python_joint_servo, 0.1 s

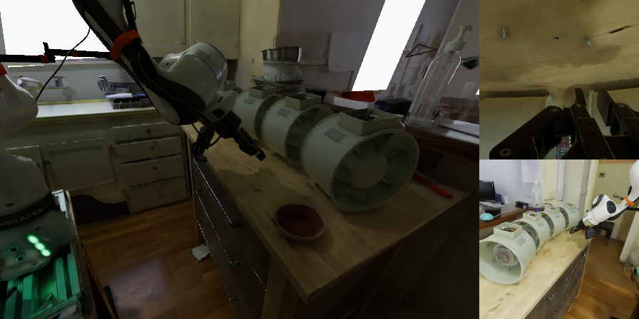R joints -29 4 1 -132 -128 173 133, 545 -242 69, 59 -43 -68, 58 81 0, 21. Camera 141 -597 321, 60 66 -45, 75 -66 3
arm.servo_j([-0.510, 0.078, 0.020, -2.307, -2.232, 3.015, 2.316])
arm.gripper.move(0.021)

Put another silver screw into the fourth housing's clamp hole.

arm.servo_j([-0.515, 0.069, 0.019, -2.318, -2.220, 3.025, 2.297])
arm.gripper.move(0.020)
